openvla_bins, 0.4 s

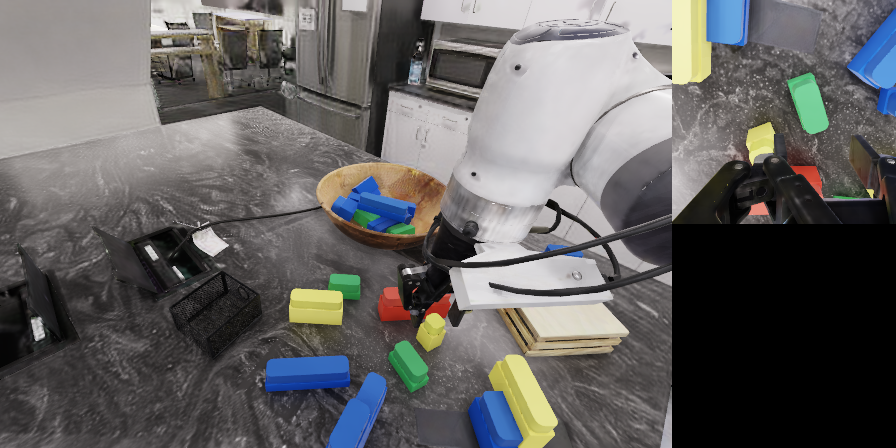R 137 129 444, -9 79 61, -99 -1 -14, 51. Camera 496, 5 -81 -58

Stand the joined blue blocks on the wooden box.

102 144 117 122 172 160 151
